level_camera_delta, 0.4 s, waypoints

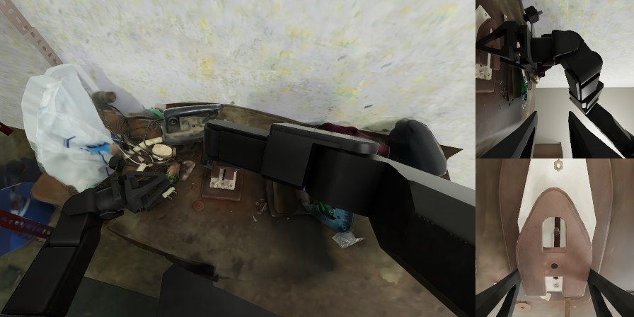R -40 592 310, -1 100 -5, 99 0 -11, 73. L -173 455 204, 91 -1 42, 0 -100 -1, 34. Base. Camera 633, 1 87 50, 100 -1 0

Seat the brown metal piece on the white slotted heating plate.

R498500500500500500494 L499500500500500500501 B500500500
